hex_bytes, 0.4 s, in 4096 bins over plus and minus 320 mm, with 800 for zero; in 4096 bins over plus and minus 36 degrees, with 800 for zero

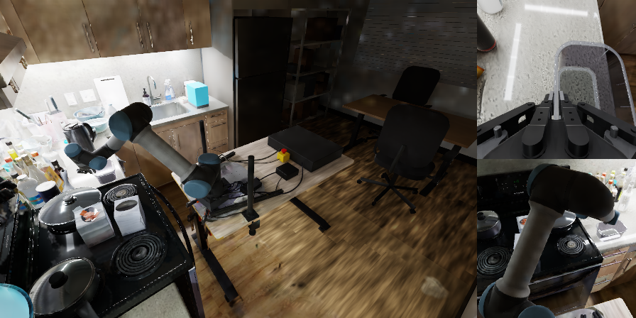R -920 848 1104, -21 86 47, 80 -12 58, 7. Camera 885, 0 56 83, 100 0 0

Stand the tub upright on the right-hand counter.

8007FD803800800800FEF
